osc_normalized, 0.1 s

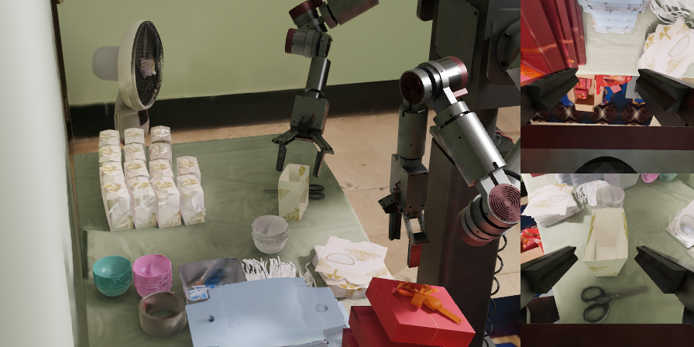R 392 -33 93, 36 62 -70, 87 -50 0, 82. L 315 476 192, -2 2 -100, 2 -100 -2, 83. Camera 883 1752 1149, -19 -85 -49, -98 22 0

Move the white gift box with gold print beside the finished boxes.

[-0.008, 0.009, 0.000, 0.000, 0.000, 0.000, -0.99, 0.000, 0.000, 0.000, 0.000, 0.000, 0.000, -1.00]
